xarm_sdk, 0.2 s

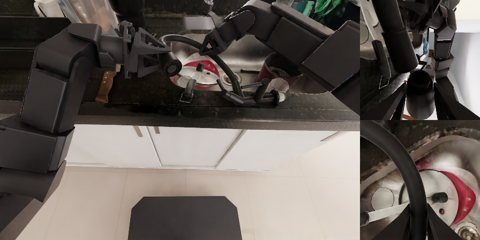R 695 -58 192, 22 59 -78, 85 -51 -14, 20. L 541 61 290, 13 -96 -26, 3 -26 97, 39. Base. Camera 218 27 546, 50 -1 -86, -1 -100 0
right.set_servo_cartesian([695.1, -58.2, 192.0, -169.7, -37.8, 52.6])
right.set_gripper_position(169)
left.set_servo_cartesian([541.1, 61.0, 290.4, 104.9, 0.0, 7.5])
left.set_gripper_position(335)
base.move(0.0, 0.0, 0.0)

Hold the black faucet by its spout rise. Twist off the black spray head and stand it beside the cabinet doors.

right.set_servo_cartesian([695.8, -57.4, 191.3, -169.6, -37.8, 52.5])
right.set_gripper_position(0)
left.set_servo_cartesian([539.5, 68.4, 289.5, 109.6, -6.1, 10.1])
left.set_gripper_position(0)
base.move(-0.2, 0.0, 0.0)
